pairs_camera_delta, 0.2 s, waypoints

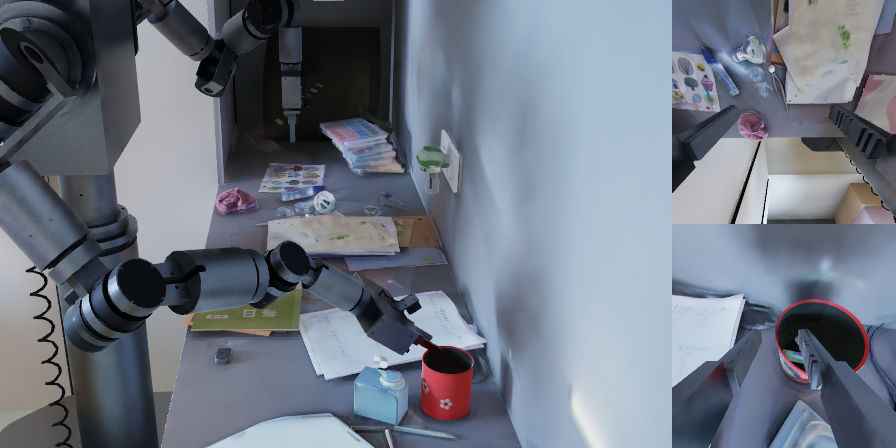R 154 194 1328, 76 48 44, 26 39 -88, 30. L -105 -224 1944, 0 92 40, 5 40 -92, 78. Camera 818, 0 -92 -40

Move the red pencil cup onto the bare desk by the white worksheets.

R: position x=+3 y=+6 z=+2 rotation rx=+0.2 ry=-0.1 rz=-0.4 grip=-1 | L: rotation rx=+0.1 ry=+0.0 rz=+0.0 grip=-1
